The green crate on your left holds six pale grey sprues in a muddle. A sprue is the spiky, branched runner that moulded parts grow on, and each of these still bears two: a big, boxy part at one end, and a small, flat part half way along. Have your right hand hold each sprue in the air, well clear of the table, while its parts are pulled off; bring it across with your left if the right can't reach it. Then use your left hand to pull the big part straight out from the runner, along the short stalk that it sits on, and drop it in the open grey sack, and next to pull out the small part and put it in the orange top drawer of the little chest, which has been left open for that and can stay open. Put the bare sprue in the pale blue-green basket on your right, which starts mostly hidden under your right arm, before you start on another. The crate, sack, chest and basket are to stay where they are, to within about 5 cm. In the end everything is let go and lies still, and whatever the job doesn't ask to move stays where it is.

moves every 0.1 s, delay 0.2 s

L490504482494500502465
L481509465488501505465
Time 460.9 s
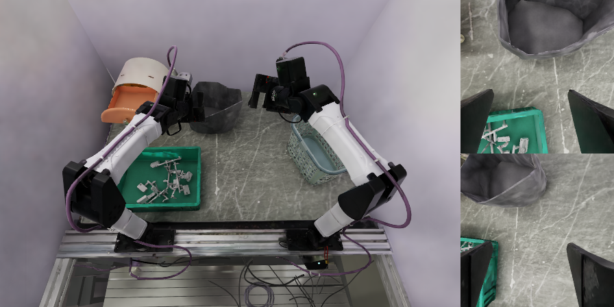C559 R535637385474562574596528511092 L471656388515563576599487492091

L465507440483501507474
L452501422481501508500
L444493410481502508500
L443491405480502508500
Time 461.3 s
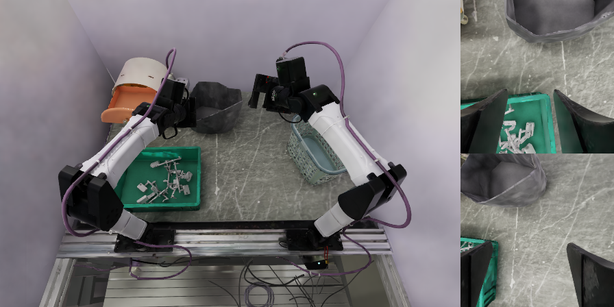C559 R535637385474562574596528511092 L464659377510573568599491494057

L446493410481503508500
L449496415481502508500
L457499432485501506500
L465499446489500504500
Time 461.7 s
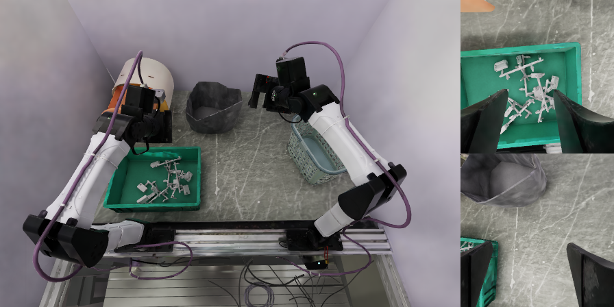C559 R535637385474562574596528511092 L448652356505579561600496497057

L480500466492501502500
L492502480495502501500
L500503489496504500500
L502501494497503500500
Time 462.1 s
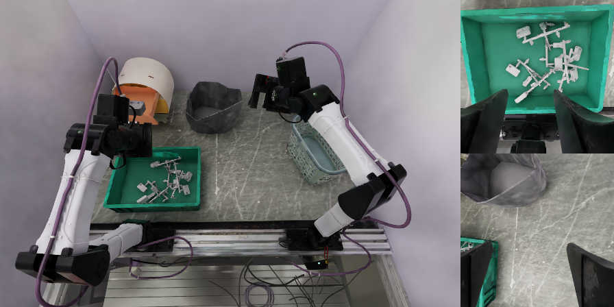C559 R535637385474562574596528511092 L436651342499585553600500501057

L502501495498503499500
L502500496
L502500497
L501499498
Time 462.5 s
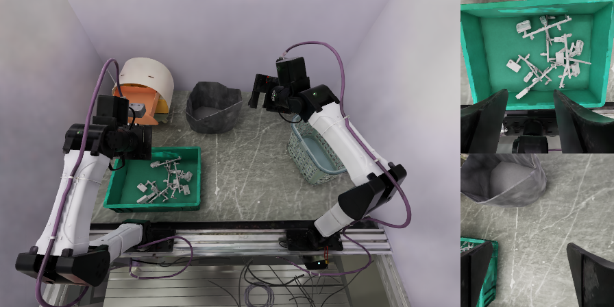C559 R535637385474562574596528511092 L437651340501586551600500499057

hold
hold
hold
L499498501
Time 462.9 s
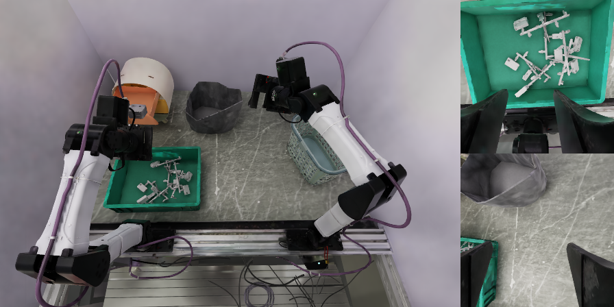C559 R535637385474562574596528511092 L437652340502586550600499498057

L500498501
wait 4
R489503495502491497460 L507489514504504496494
R479505490504483494460 L514479527507509491494
R464514479506472489464 L518471546508512485495
R450516470508463487492 L519471559507514482500
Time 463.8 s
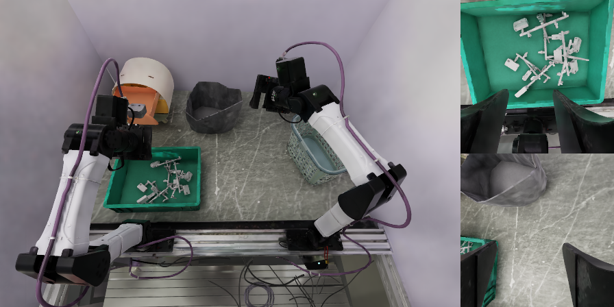C559 R535638385473562573596527512068 L438650341503585552600498497054

R438519460509456485495 L517471570507514480500
R435519456510452485500 L517471575507515479500
R433516456511451486500 L514474571507513481500
R432518457511451486500 L512478565506512483500
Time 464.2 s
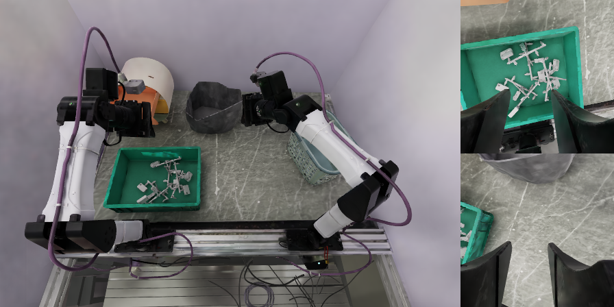C559 R521648375459567562589514543046 L441641358521581555598483488051

R431525460510452486500 L509488548504509488500
R431531461509452485500 L506494535502507491500
R432532463509453487500 L505503516499504494500
R433529464509454489500 L504506506498503496500
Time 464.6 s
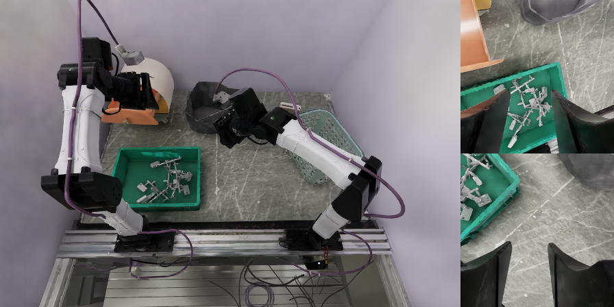C559 R498659358444574538555498583046 L442634379537573557593470478051

R440530464508459490500 L504508500497502497500
R445532465506463490500 L503507499497502497500
R457532470504471491500 L503507499497502498500
R466530475502477493500 L503507499497502498500
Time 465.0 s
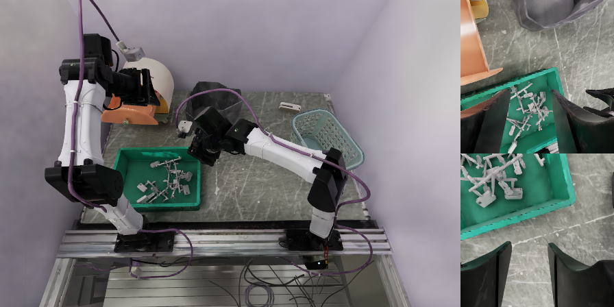C559 R479673346443580518516489598046 L443634381539572557592468477051

R480516485501485496500 L502507500498502498500
R489503493501491499500 L502507500498502498500
R493491498501494502500 L502506501498502498500
R493487500501496503500 L501507501
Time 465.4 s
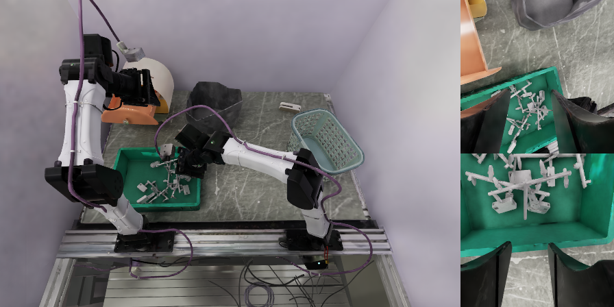C559 R472684340448585509499489599046 L443634381540572556592467477051

R493488499501497503500 L500506500
R493488500501497503500 L500503499
R495491500501498502500 L500501498
R497495499
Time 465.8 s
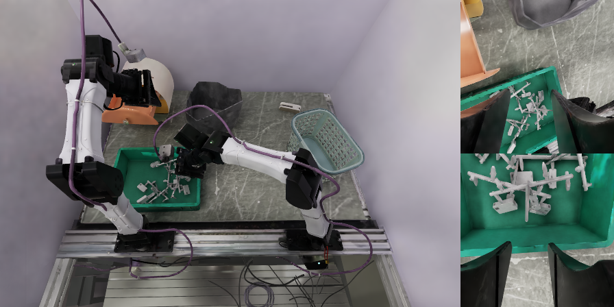C559 R471681341446584508497488599046 L443636381542572555591466476051

R500499498
R500501498
R500502498
R500501498
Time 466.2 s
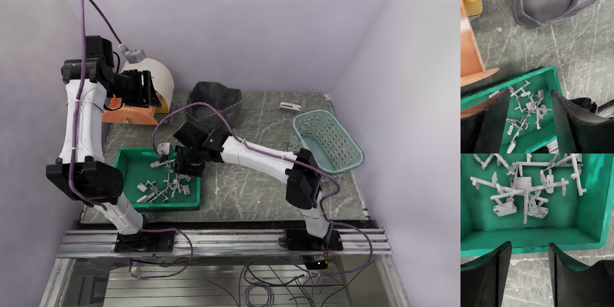C559 R470680341445583508496488599046 L444636381542573554591465476051

hold
hold
hold
hold
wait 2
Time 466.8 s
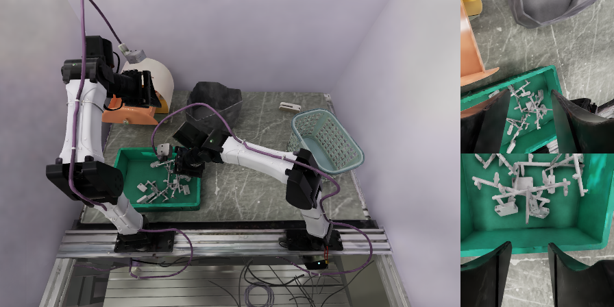C559 R470680340446583508495488599046 L444636381542573554591465476051

R493504501501500503500
R485507502502501505500
R480516501502501505500
R479526499501500503500
R482532499
R485533502
R490527503499502499500
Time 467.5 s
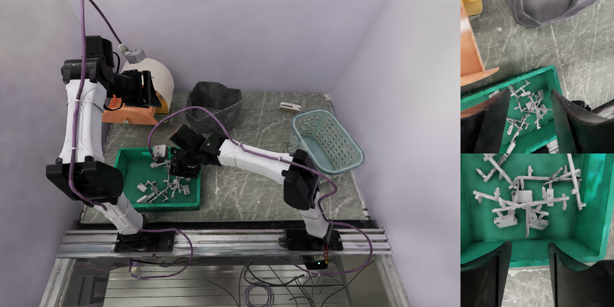C559 R464683339442581508493485599046 L444636381542573554591465476051

R493522503500503499500
R496513502500503499500
R496507502500503500500
R497503503501503501500
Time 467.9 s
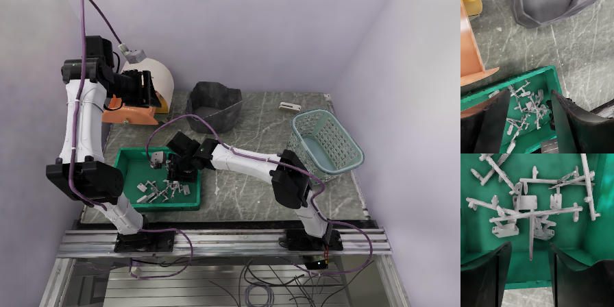C559 R463690339444583507493487599046 L444636381542573554591465476051

R497502504501503501500
R498502505501503501500
R498502504501503501500
R498502504500503501500
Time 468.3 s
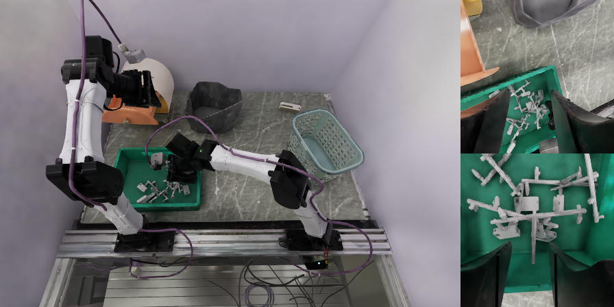C559 R463691339444583507493487599046 L444636381542573554591465476051

R499503503
R500503502
R501503501
hold
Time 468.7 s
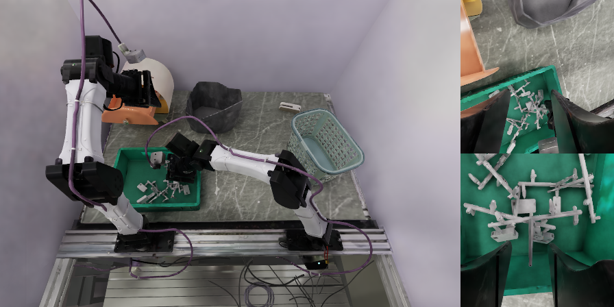C559 R462691340444582508495487599046 L444636381542573555591465476051

hold
hold
R502500500500500500460
R502500500500500500460
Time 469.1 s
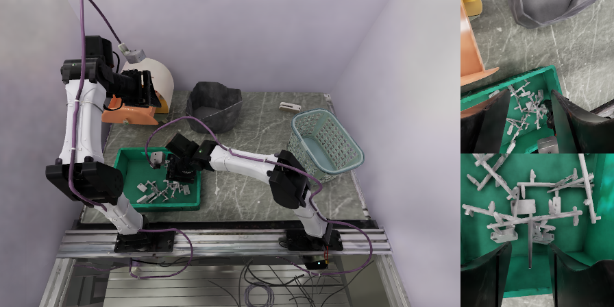C559 R462692340444582508495487599046 L444636381542573555591465476051

R502500500500500500465
R501499500500500500495
hold
hold
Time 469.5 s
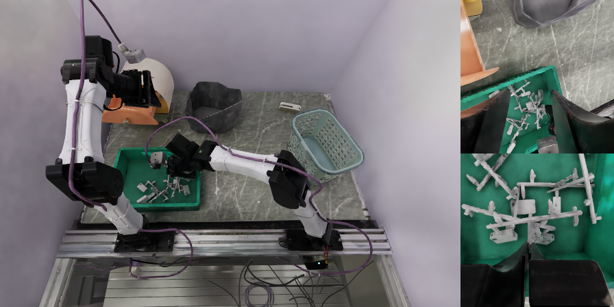C559 R462692340444582509495487599004 L444636381542573555591465476051

hold
R503496499
R505492498500500499497
R506485496
R508477494
R512468492499500498497
R515459490
R514446488499500498497
R511433489
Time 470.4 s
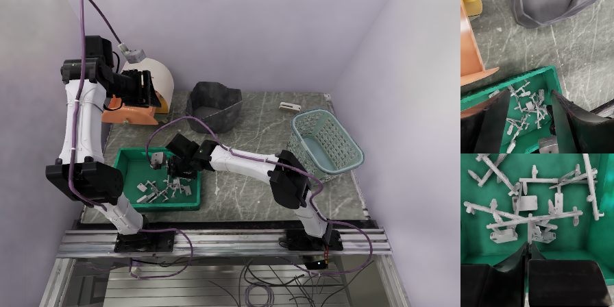C559 R464691338447585507495489599004 L444636381542573555591465476051

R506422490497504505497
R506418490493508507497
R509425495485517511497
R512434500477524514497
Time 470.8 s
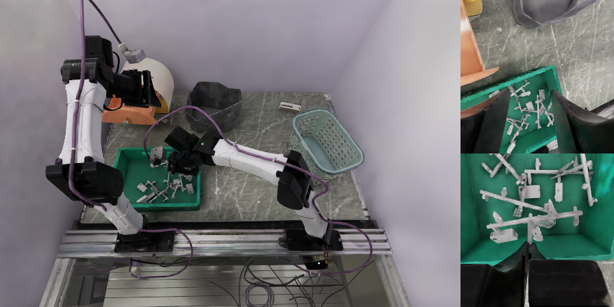C559 R466680337448585507497490599004 L444636381542573555591465476051

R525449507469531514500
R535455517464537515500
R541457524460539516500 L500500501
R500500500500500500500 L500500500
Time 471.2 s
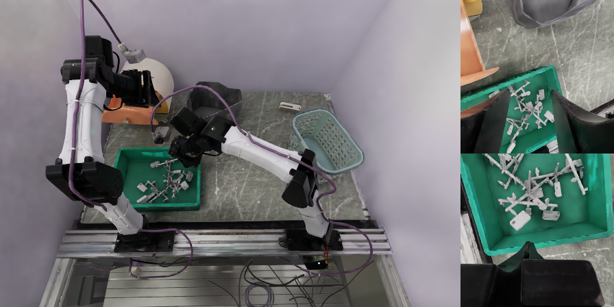C559 R469666339441580504520510598000 L444636381542573555591465476051

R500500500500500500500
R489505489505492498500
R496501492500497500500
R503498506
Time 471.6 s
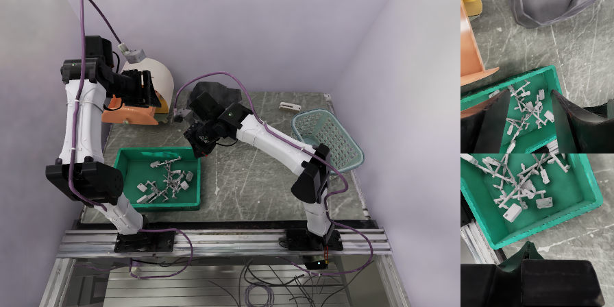C559 R476663344439579504537524590000 L444636381542573555591465476051

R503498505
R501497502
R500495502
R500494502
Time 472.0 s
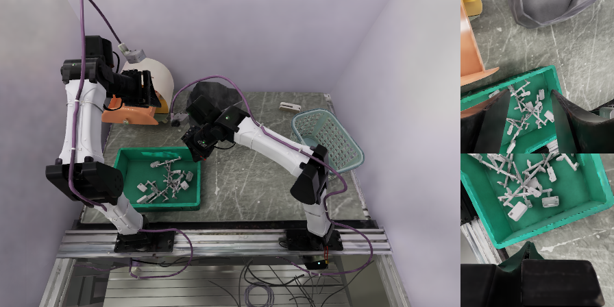C559 R476665343440580503536524590000 L444636381542573555591465476051

R499494502
R500485510501510509530 L505508492500508500511
R500475518501521516530 L510517484500515500511
R518467522499535522526 L517533468498524500509
R532455525499545527500 L522541457498530499500
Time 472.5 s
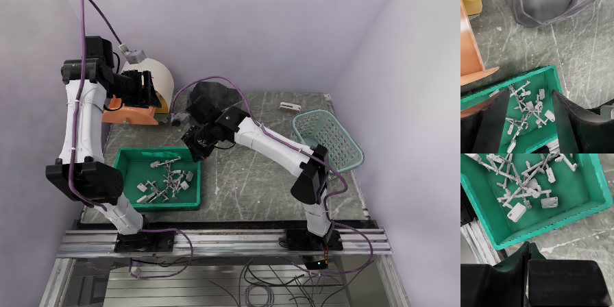C559 R476665344438579505538525589016 L444638380543573553591466475057

R547450525499552529500 L526549449497534498500
R553449526499556530500 L528552446497537497500
R550458523499551528500 L530556445496538496500
R547469520498546524500 L533559445495539496500
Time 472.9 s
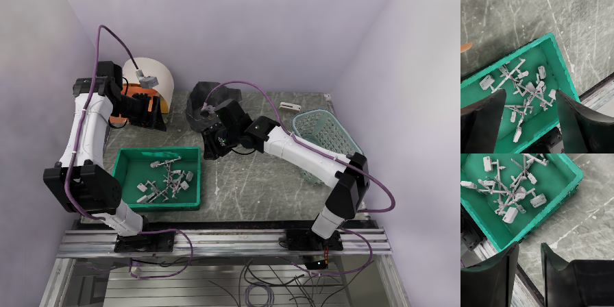C559 R492657348432565533567538564029 L448656364553579532582462456062

R534480515498534518500 L533557445494536495500
R524486512499525513500 L532554446493533494500
R512491510500515508500 L527542454493526494500
R506496508500510505500 L524533463494521494500
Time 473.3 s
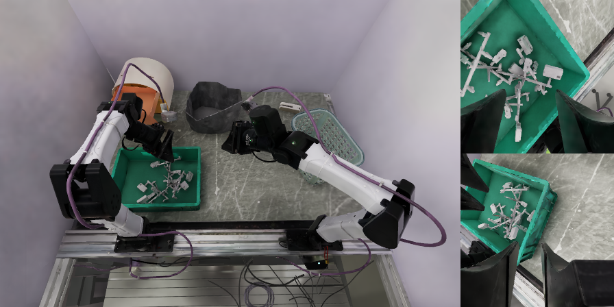C559 R505650350436554554577551539029 L455674347560580505565455439062

R502498507500506503500 L517517480498513494500
R502500505500505502500 L512508491500508494500
R502499504500504502500 L509501498501504494500
R502499504500504501500 L509499500500503494500
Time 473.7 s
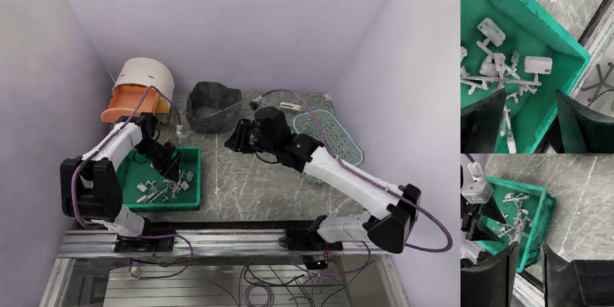C559 R507648351438552559577555533029 L459684336560579488553450431062

R501499504501503501500 L509499499499502494500
R501498503 L508499498499502495500
R500498502 L507500498499502495500
L505501498498501497500
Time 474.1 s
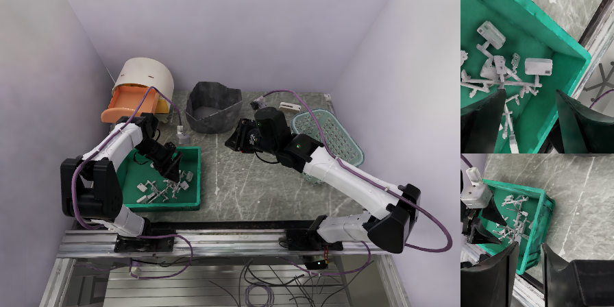C559 R507648352439552560577555531029 L460684336561578488550450430062

L504501498
L502502498
L500501498
hold
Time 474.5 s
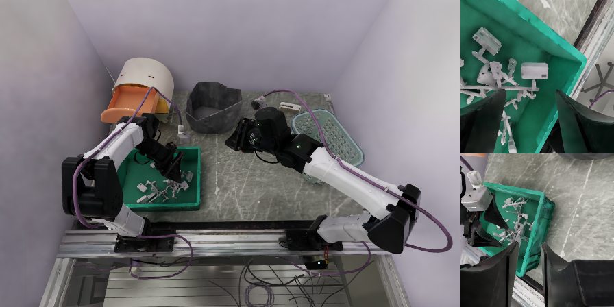C559 R507648353440551561577555530029 L462684336564576487548448429062

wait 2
L504505502501499500500
L509510505501498499500
L514517503
L518520502
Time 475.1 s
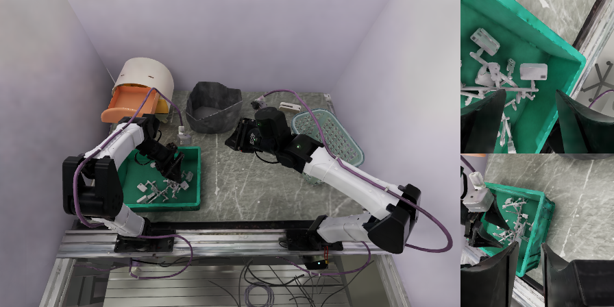C559 R507648353440551561577556530029 L462685335564576486547447429062

L518520499500498500500
L517517499500498500500
L513512501500498500500
L509509501500498500500
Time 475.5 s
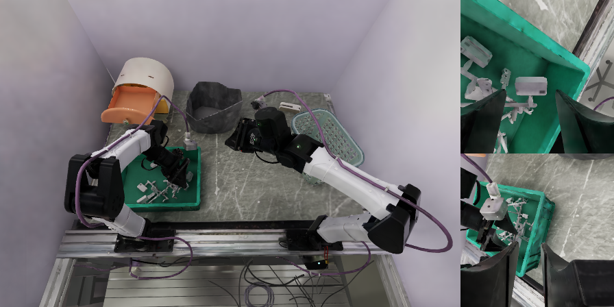C559 R507648353440551561577556530029 L467691333564576484546446430062

L506505502
L504503503
L503501504
L502500504
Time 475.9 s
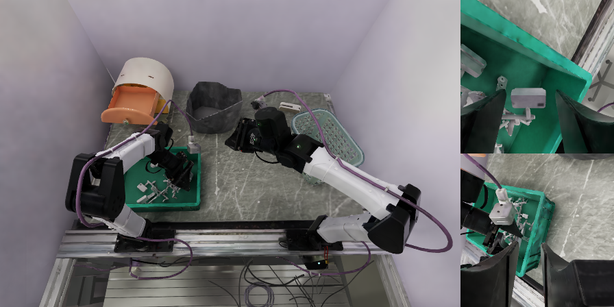C559 R507648353440551561577556530029 L469694332563576484546446430062

L502500503
L501500503
L501500502
hold
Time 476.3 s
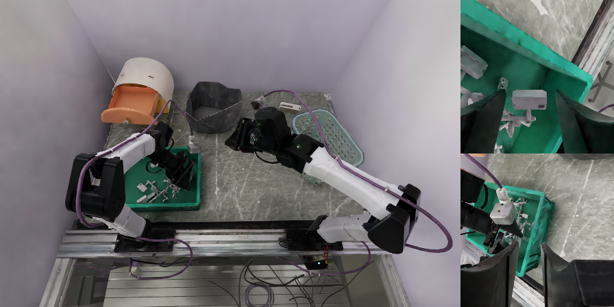C559 R507648353440551561577556530029 L469694332563576485547446430062

hold
hold
hold
hold
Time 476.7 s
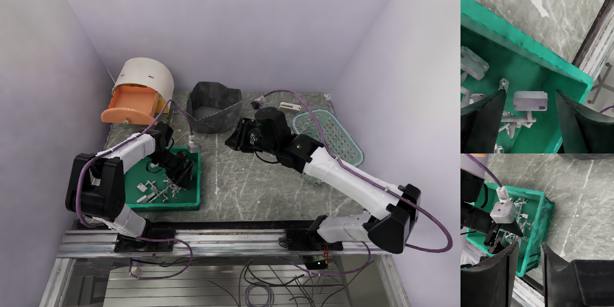C559 R507648353440551561577556530029 L469694333564576485548446430062

R500500499500500500512 L500500500499501500460
R500500499500500500512 L500500500499501500460
R500500500500500500509 L500500500500501500460
L500498500500500500465
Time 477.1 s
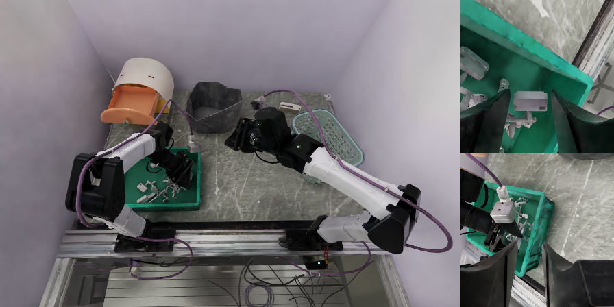C559 R507648353440551561577556530036 L470694333564576485548446431044

L500498500500500500465
L500498500500500500465
R500502499499500499500 L500493500
R500503498 L500488501
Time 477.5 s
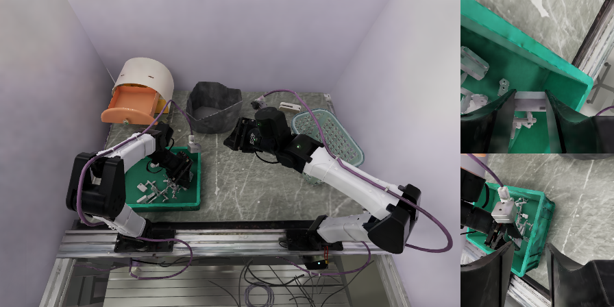C559 R507648353440551561577556530041 L470694333564575485548446431036

R500503497 L500480500499500500490
R501504497 L501474499
R501504498 L500467498499500500490
R501504499 L500463496
R501505499 L504454500498496498490
